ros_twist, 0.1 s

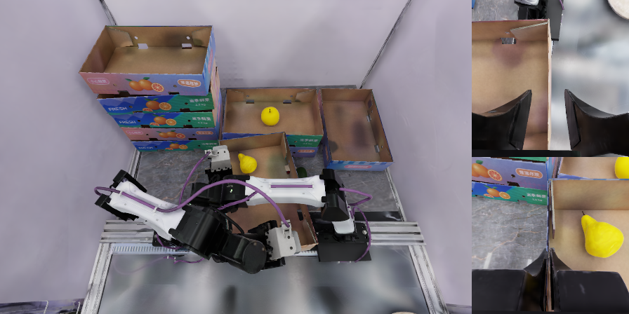R 176 126 232, 91 11 -40, 12 -99 0, 3. L -86 -22 297, 11 -78 -61, -99 -12 -2, 46. Camera -180 47 955, 49 3 -87, -1 -100 -5

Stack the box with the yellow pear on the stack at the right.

right_twist: {linear: {x: -0.021, y: 0.014, z: 0.006}, angular: {x: 0.04, y: -0.01, z: 0.07}}
right_gripper: {position: 0.000}
left_twist: {linear: {x: -0.049, y: 0.057, z: 0.118}, angular: {x: 0.02, y: -0.15, z: 0.06}}
left_gripper: {position: 0.046}
